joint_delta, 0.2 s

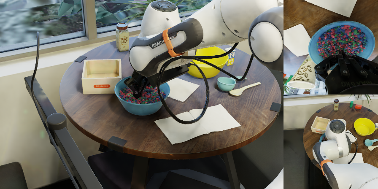R joints 3 8 13 -121 0 147 -7, 618 180 45, 28 12 -95, -38 92 0, 6. Camera -415 506 759, 79 -26 -55, -31 -95 0

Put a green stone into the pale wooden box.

R500492500509501476500495
